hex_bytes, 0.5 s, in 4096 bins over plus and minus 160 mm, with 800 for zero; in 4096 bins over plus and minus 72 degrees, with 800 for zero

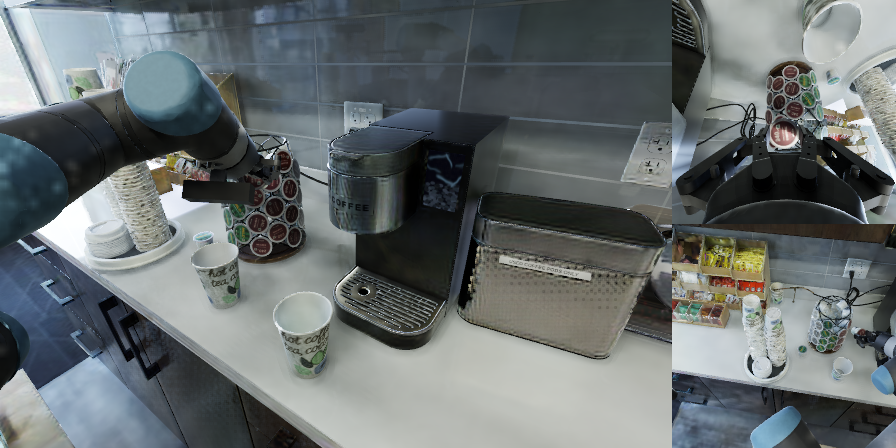R -159 205 566, 1 60 80, -100 -6 5, 43. Camera 457, -2 48 88, 100 3 0

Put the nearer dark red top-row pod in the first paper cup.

CDF4565ED8DCAE696DC46
